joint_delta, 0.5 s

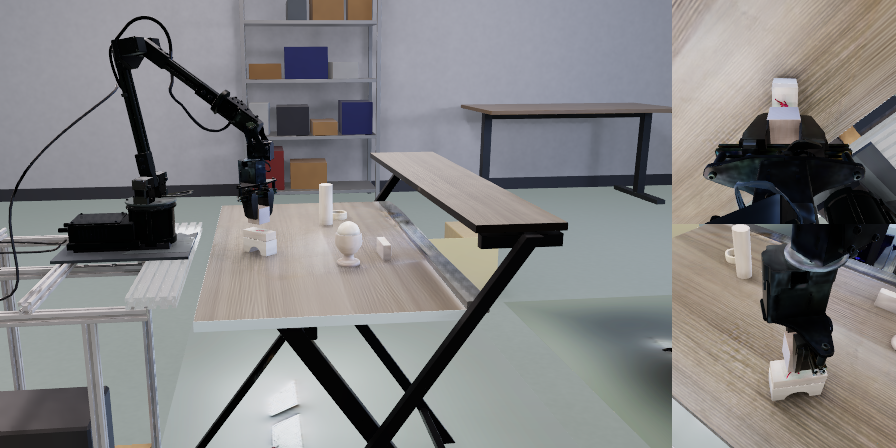R joints -16 -10 45 1 54 -151, 207 -52 84, 1 1 -100, -71 -70 -1, 29. Camera 189 -1316 362, 13 96 -24, 99 -13 0

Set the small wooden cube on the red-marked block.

R496516511503472495471
